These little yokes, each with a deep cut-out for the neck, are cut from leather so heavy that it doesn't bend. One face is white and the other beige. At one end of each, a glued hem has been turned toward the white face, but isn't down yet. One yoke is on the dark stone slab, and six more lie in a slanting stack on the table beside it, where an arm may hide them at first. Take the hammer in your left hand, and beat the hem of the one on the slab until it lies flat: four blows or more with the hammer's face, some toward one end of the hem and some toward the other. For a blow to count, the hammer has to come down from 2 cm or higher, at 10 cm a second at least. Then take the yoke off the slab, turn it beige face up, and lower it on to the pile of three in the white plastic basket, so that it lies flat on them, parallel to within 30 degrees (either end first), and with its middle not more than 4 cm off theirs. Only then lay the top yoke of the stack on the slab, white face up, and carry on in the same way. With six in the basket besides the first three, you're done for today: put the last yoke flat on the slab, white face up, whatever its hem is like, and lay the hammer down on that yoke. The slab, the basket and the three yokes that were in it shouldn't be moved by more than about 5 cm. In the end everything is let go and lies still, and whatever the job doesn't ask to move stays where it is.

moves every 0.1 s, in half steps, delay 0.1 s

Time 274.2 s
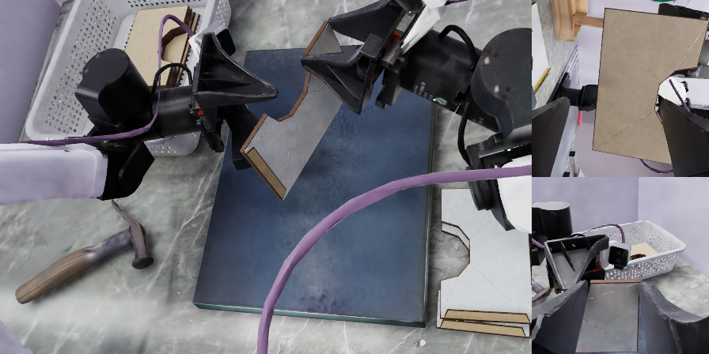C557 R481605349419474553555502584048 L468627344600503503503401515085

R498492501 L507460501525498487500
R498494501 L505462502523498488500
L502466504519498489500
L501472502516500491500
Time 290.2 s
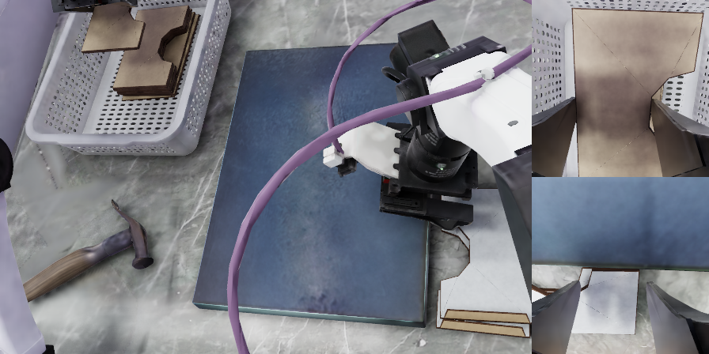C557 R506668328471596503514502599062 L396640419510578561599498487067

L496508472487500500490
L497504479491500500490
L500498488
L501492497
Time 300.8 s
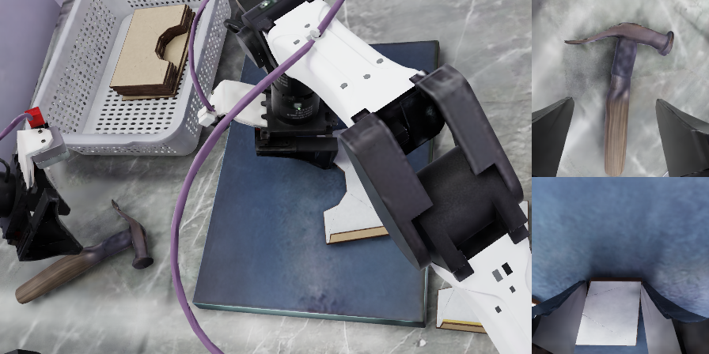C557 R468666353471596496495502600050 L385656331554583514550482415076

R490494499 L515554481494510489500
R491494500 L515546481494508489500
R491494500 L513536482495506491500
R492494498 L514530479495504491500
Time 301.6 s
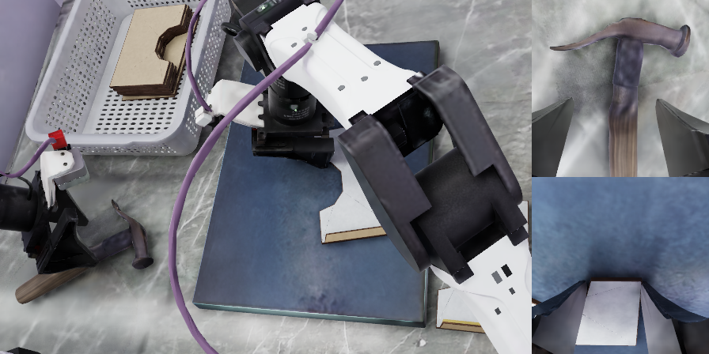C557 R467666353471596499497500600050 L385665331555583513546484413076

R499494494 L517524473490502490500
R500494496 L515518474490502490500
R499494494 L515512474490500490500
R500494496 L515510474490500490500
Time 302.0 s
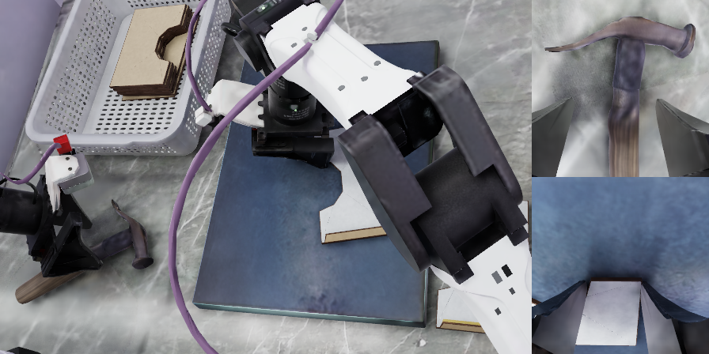C557 R467666353471596499497500600050 L385667331555583513546484412076

R500494496 L515510474488500491500
R500494496 L516510471488500491500
R500494496 L513508474489500492500
R500494496 L510504481492500493500
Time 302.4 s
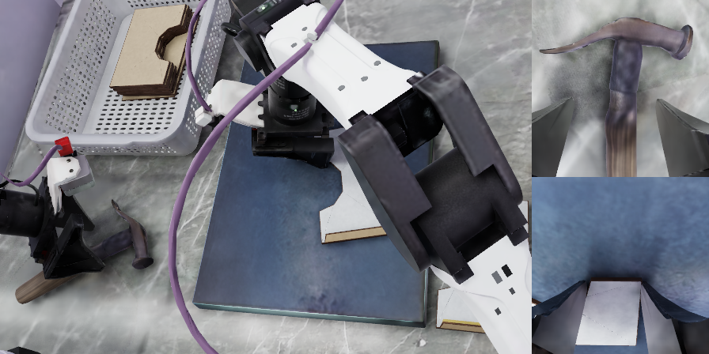C557 R467666353471596499497500600050 L386668329557582512545481413076

R500494496 L507500487495500496500
R500494496 L504500491
R500496496 L502500492
R502496499 L500500496
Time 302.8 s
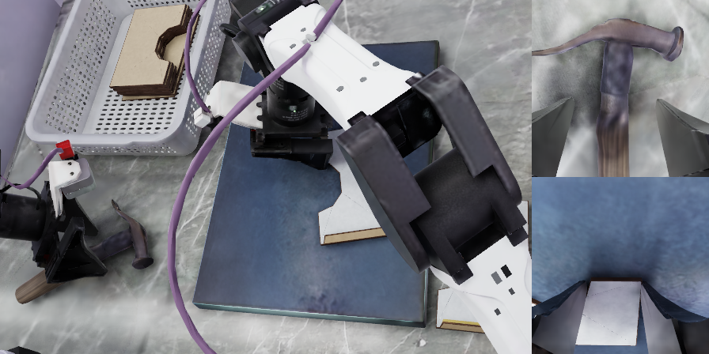C557 R467666353470595498496501600050 L387668328558581510545479413076

R505496502
R505496502
R505496502
R505496502
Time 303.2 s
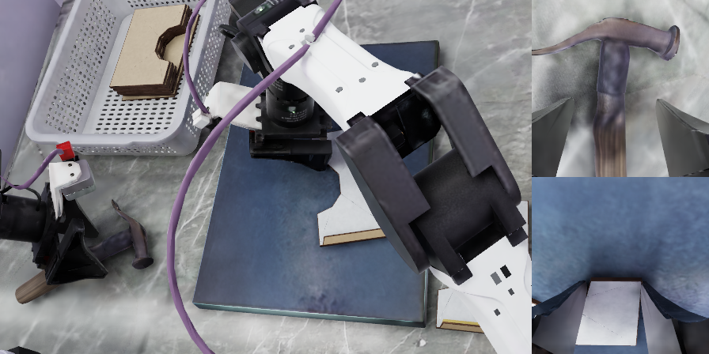C557 R467666352470595498496501600050 L387668328558581510545478413076

R503496501500500500523 L499508503500502500460
R500496500500500500523 L501516502499504498460
R501496502500502500522 L501518502500502500460
R498498508 L499516503500502500462
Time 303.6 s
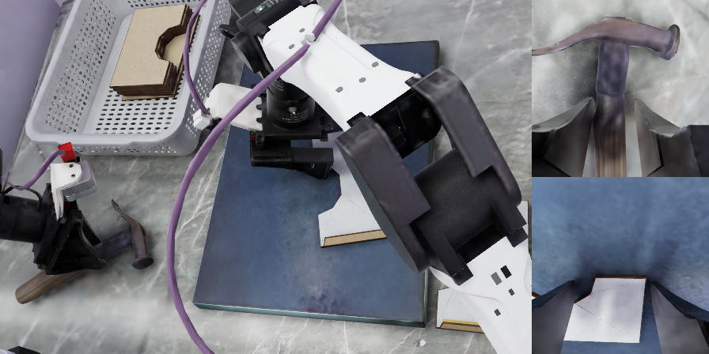C557 R467666351471595496496503600072 L387670327559580508544477413034

R499498510 L498510505503500501466
R500498509 L498508505503500501470
R500498509 L500508504503500501470
R500500509 L499508503500500500470
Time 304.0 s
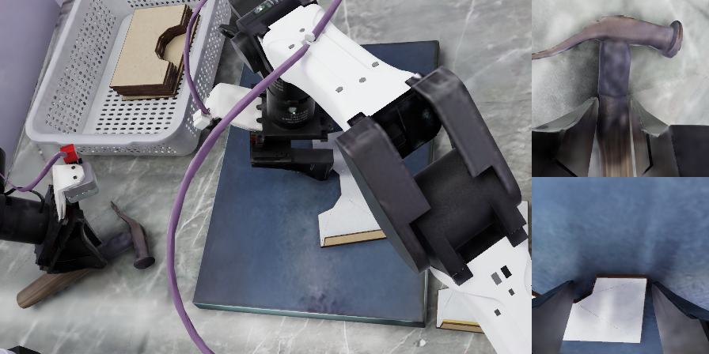C557 R467666351471595496496503600072 L387670327559580508543477413030

R500502509 L499488503505502502490
R500502509 L500468504508502502490
R500502509 L505438504518504504490
R500502509 L509410504529508507490
R500502509 L510408506532508508490
R498502508 L534418500536510508490
R498502508 L558430493536512508490
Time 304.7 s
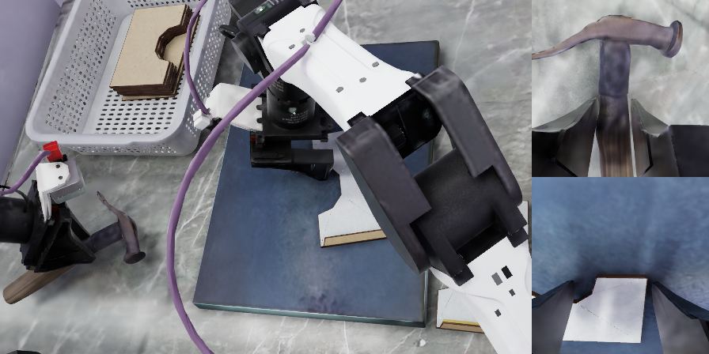C557 R467666351470595496497503600072 L388660327556581518542491410030

R498502508 L561444492533510507490
R499502507 L567456489533506507490
R500502504 L567466498536500508490
L573470501539500508490
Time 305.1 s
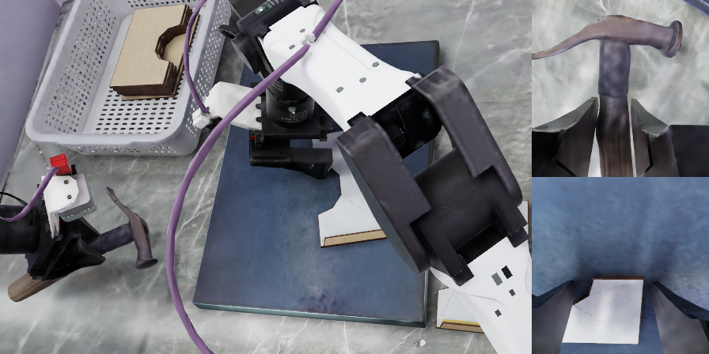C557 R466666352470595498497501600072 L400654321556580523533505406030

L577462508543498508490
L578454517547494506490
L578452526549490503490
L580450529551488502490
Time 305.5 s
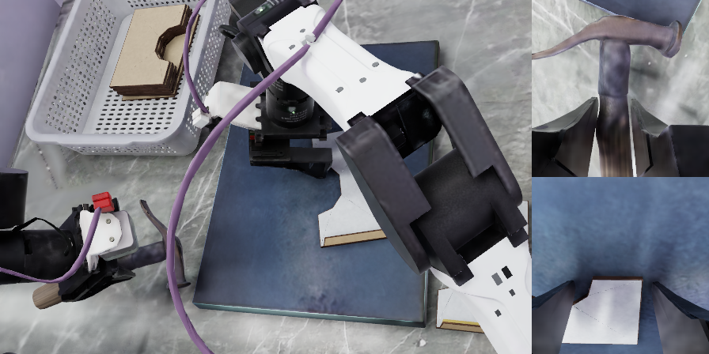C557 R466666352470595498497501600072 L413653314554579528521519404030

L583444535555484497490
L586438540556484494490
L591430551561482490490
L597426557561482487490
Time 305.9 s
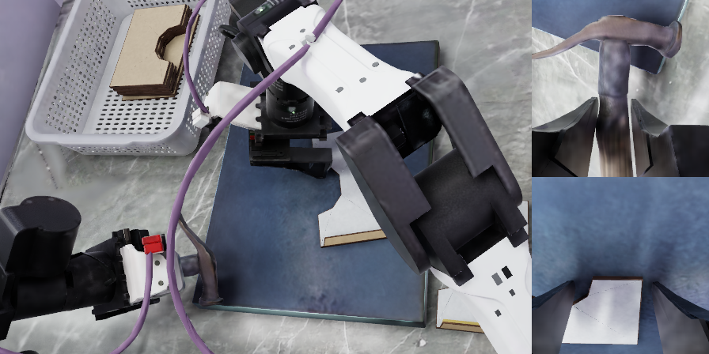C557 R466666352470595498497501600072 L424652310551578536511536407030

L601422559559482484490
L610414563561486478490
L618400566563488473490
L600396562553486469490
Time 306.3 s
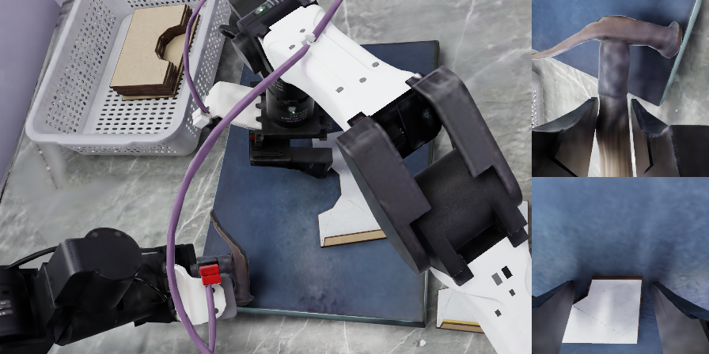C557 R467666352470595498497501600072 L434655311545576547503551414030

L581392556544486464490
L583390553544488464490
L600390550549494469490
L596398543545494469490
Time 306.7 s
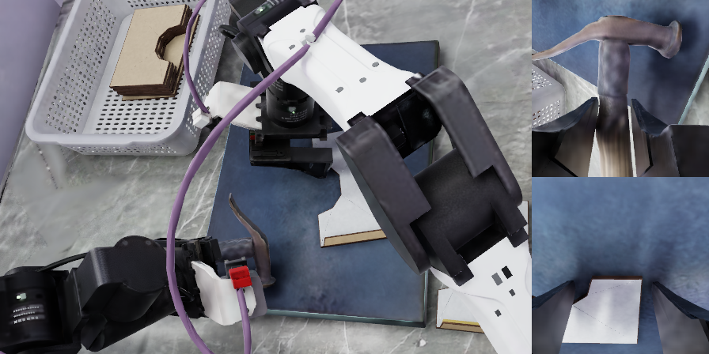C557 R467666352470595498497501600072 L441652315546570555502561421030

L609394541547498470490
L611386544551496468490
L598388542545494466490
L606388540548496467490
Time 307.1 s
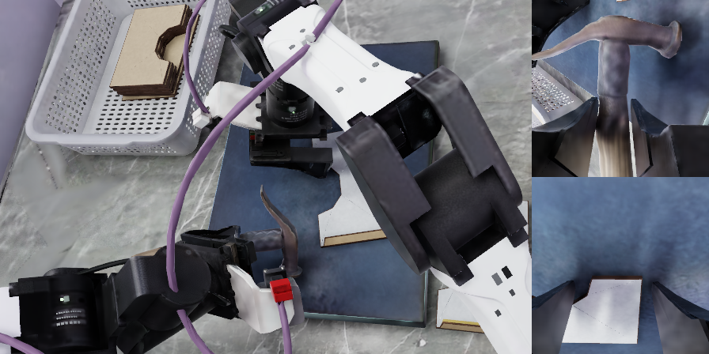C557 R467666352470595498497501600072 L451651316547565560495570428030

L601388539548496467490
L589392534542494468490
L587392530540494465490
L578390530537492464490
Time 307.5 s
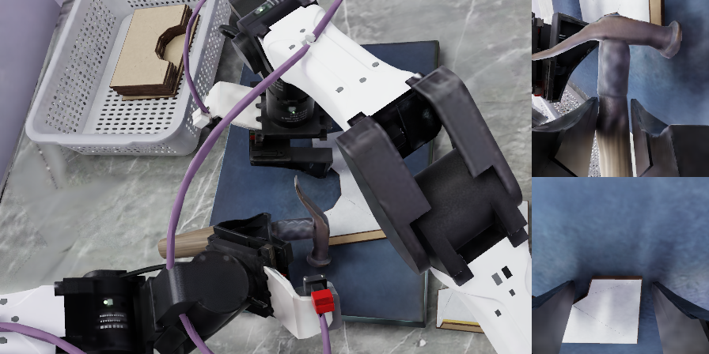C557 R467666352470595498497501600072 L459649318550559564491577437030

L580396529537492464490
L578404526534492466490
L569408522531492465490
L563408520528490464490
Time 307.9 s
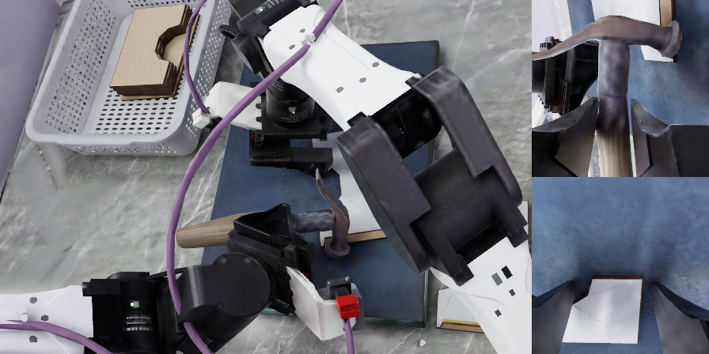C557 R467666352470595498497501600072 L465649320551554567488582444030

L559406520527490462490
L558406519526490463490
L558408519526490463490
L557410517526490463490
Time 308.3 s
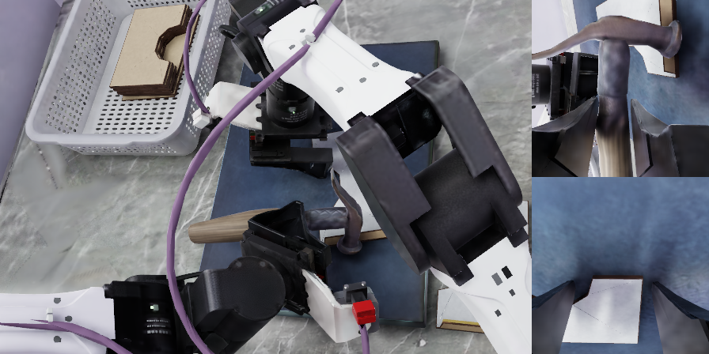C557 R467666352470595498497501600072 L469650320552551568486584448030

L550408516523490463490
L543408516520488462490
L538406516518488463490
L535408515517486464490
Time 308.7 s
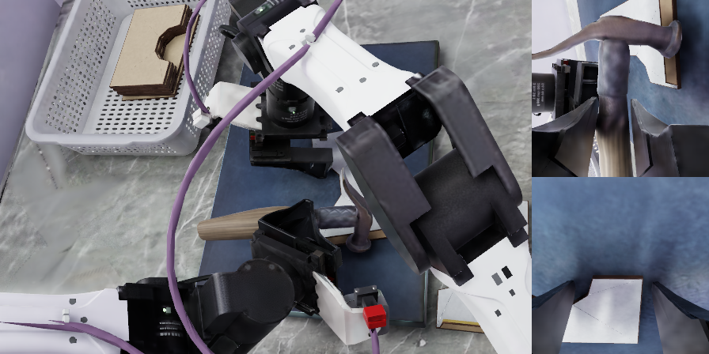C557 R467666352470595498497501600072 L471650320553549569486586450030

L533410514517486464490
L533410514517486464490
L530418513513488466490
L520436512512490471490
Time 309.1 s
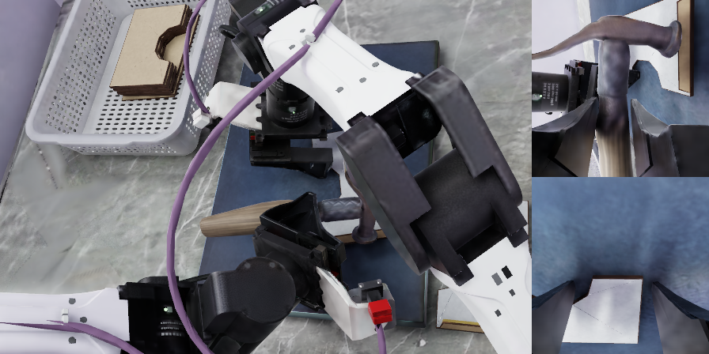C557 R467666352470595498497501600072 L474644321555543572493588453030

L507456510507492480490
L503474505504494486490
L501484502502498492490
L502490499
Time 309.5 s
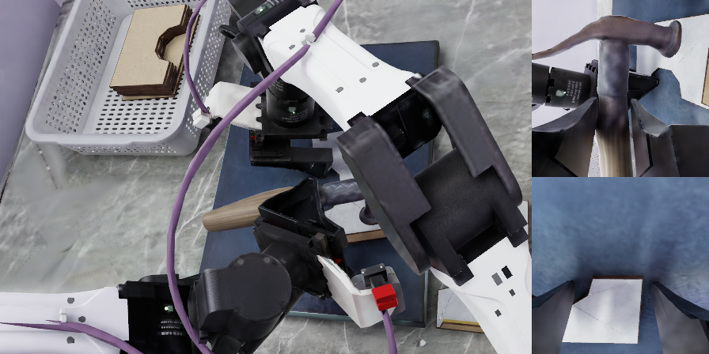C557 R467666352470595498497501600072 L475639323555536576501590456030

L502492499
L501496497
hold
hold
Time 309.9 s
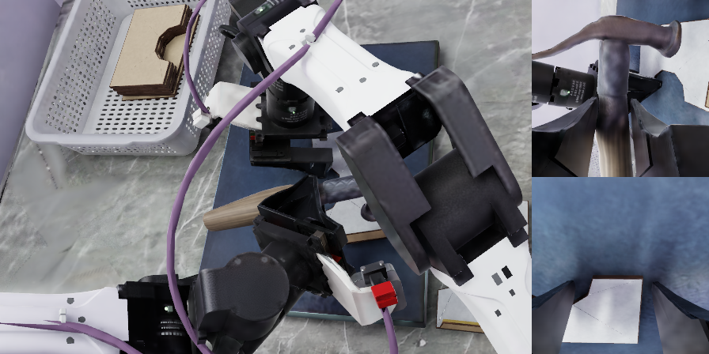C557 R467666352470595498497501600072 L475638323555535576503590457030

hold
L499504498
L499506498
L499508498
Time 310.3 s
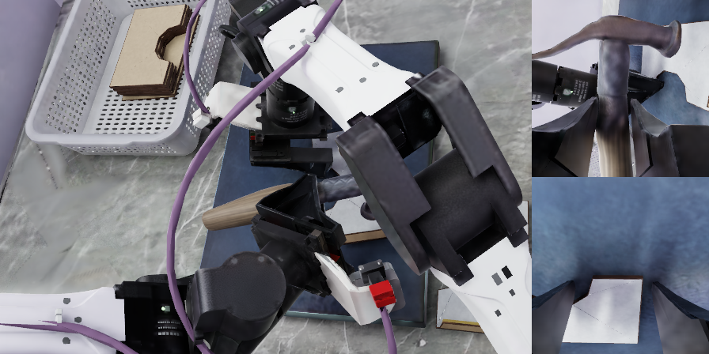C557 R467666352470595498497501600072 L475638322556534576503590457030

L499506498
L499504494509500504490
L500504491521498509490
L499502489531496511490
L495506491537492514490
L488536500528490514490
L485558506518490513490
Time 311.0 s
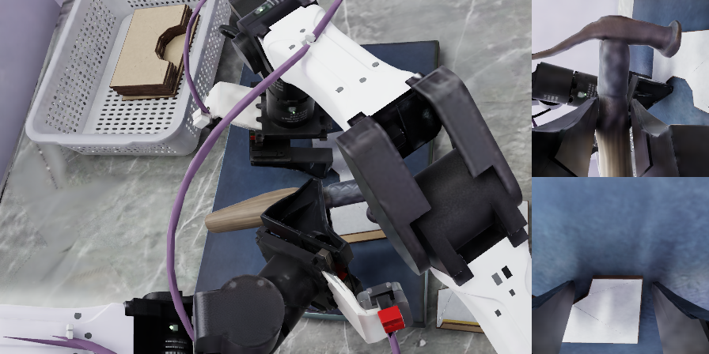C557 R467666352470595498497501600072 L477636319556525579501595469030

L484582509512492509490
L486598508508494507490
L488608507505494504490
L489586506504496503490
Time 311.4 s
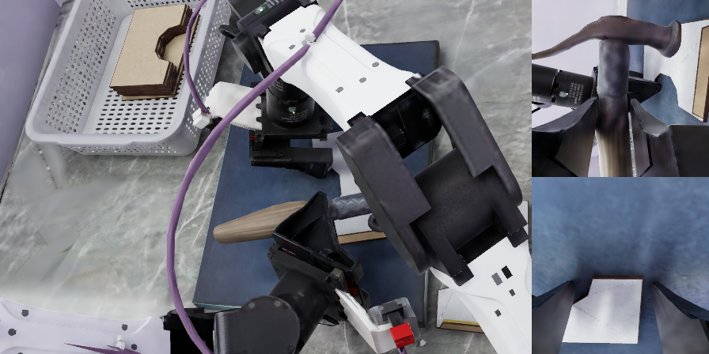C557 R467666352470595498497501600072 L477648320554524580498596473030

L489500506
L489430504
L486412503501496506490
L489410504
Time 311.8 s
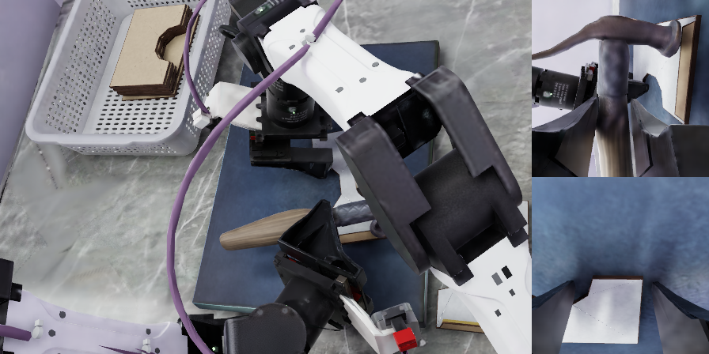C557 R467666352470595498497501600072 L476644320554522581501596474030

L494472506500498509490
L491544505500498516490
L489598504500498521490
L487626505499498519490
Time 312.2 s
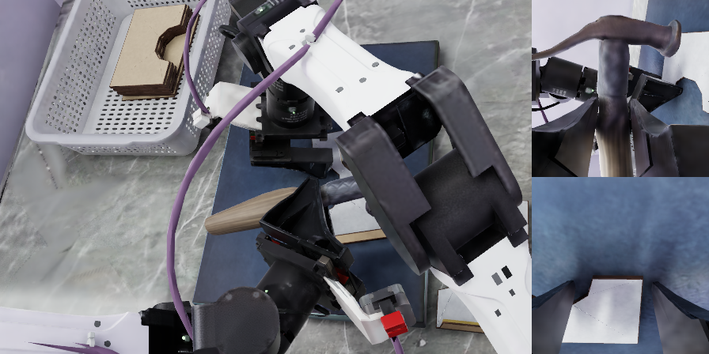C557 R467666352470595498497501600072 L477637320555519581505596474030

L487634505500498516490
L489598504500498509490
L492506507
L494428506
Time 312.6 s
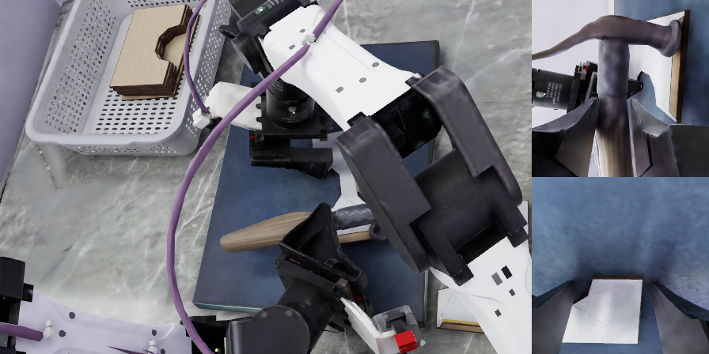C557 R467666352470595498497501600072 L476652320553523581498596473030

L489408506
L492406507
L498472508501498506490
L493542508500498516490
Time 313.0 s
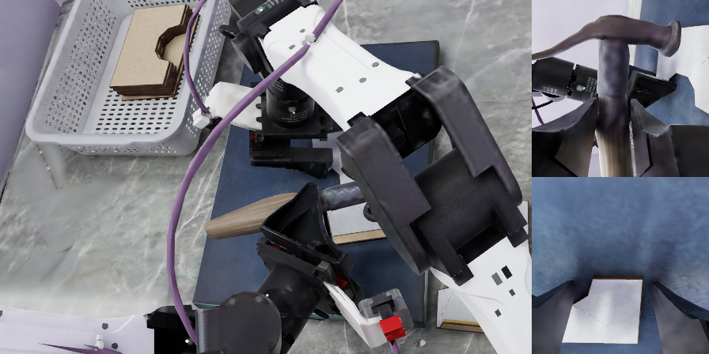C557 R467666352470595498497501600072 L476634320555518581507596474030

L490598507500498521490
L490622507500498521490
L488630507500498516490
L488598507500498509490
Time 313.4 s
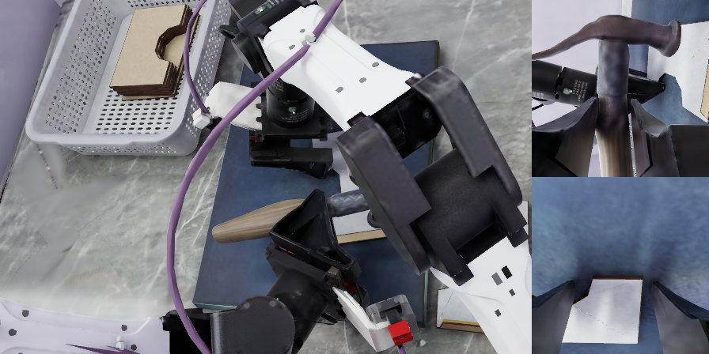C557 R467666352470595498497501600072 L476648320554523581499596474030

L490508507
L493426508
L462408505
L434406504
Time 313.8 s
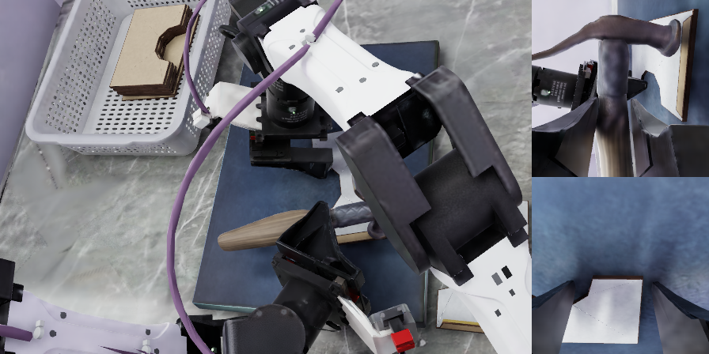C557 R467666352470595498497501600072 L475644320554522581501596474030

L415468503501498506490
L403546502499498519490
L418590504497498529490
L448606505499498523490
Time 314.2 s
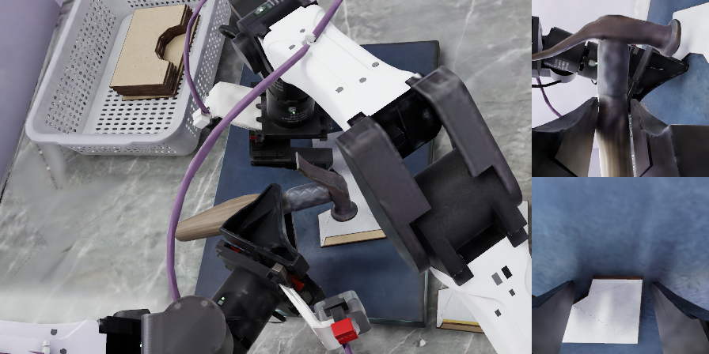C557 R467666352470595498497501600072 L463638319555520581503597474030

L477594508500498512490
L491602509
L490586507
L489504508
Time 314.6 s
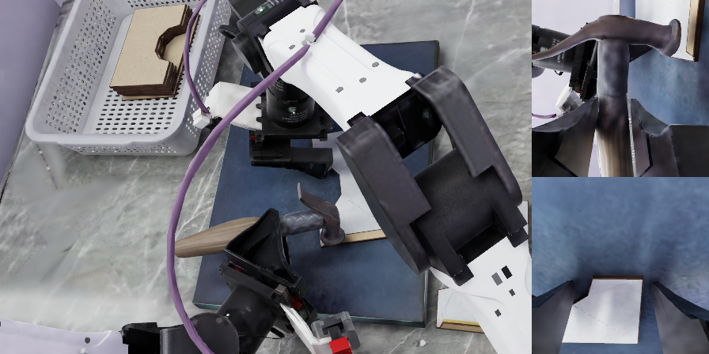C557 R467666352470595498497501600072 L461652319553524581497596474030

L491422509
L489406506
L490412507
L493488508500498513490
